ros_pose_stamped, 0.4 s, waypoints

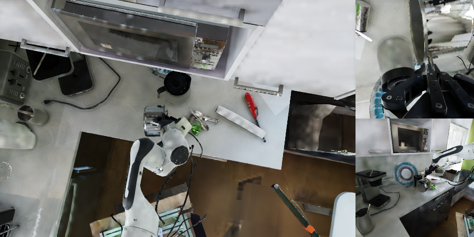R 566 -288 236, 58 5 -81, 28 93 25, 5. Camera 375 -294 1467, 13 -4 -99, -29 -96 0
pose: {position: {x: 0.5664, y: -0.2880, z: 0.2362}, orientation: {x: 0.176, y: 0.936, z: 0.081, w: 0.293}}
gripper: {position: 0.0048}

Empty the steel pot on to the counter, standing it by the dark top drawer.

pose: {position: {x: 0.5809, y: -0.2326, z: 0.2491}, orientation: {x: 0.123, y: 0.948, z: -0.076, w: 0.285}}
gripper: {position: 0.0000}
